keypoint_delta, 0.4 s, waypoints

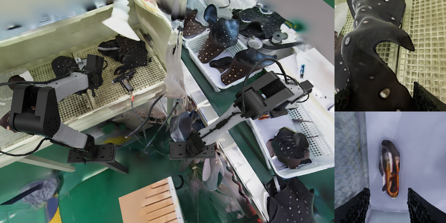R 517 805 370, 17 98 9, 21 5 -98, 47. L -414 718 500, -64 63 44, 75 39 54, 66. Camera 880, 0 91 42, 100 0 0

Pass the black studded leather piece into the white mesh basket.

R470424492497500504499500495 L500501499471485479529515522
